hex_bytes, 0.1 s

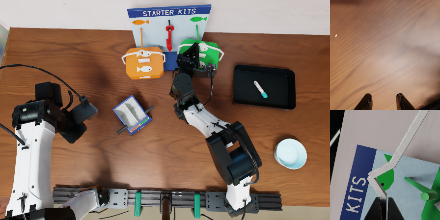R 105 641 394, 36 -6 93, 23 97 -2, 4. L -306 702 108, -1 100 0, 74 1 -67, 20. Camera 874, 0 97 25, 100 0 0

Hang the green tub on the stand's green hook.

7FA80980F800800800FFF800800800800800800CA5
